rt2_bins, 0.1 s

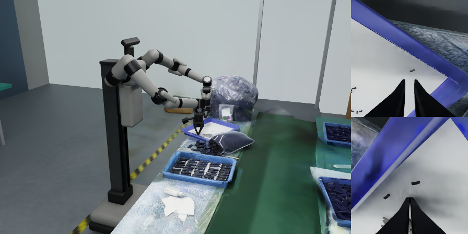R 402 136 21, 0 1 -100, -34 94 1, 2. L 403 323 76, 0 1 -100, -17 99 1, 11. Camera 906 -1720 836, -32 88 -34, 94 34 0

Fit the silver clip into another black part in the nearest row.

0 127 128 133 128 129 128 250 128 128 128 128 128 128 221
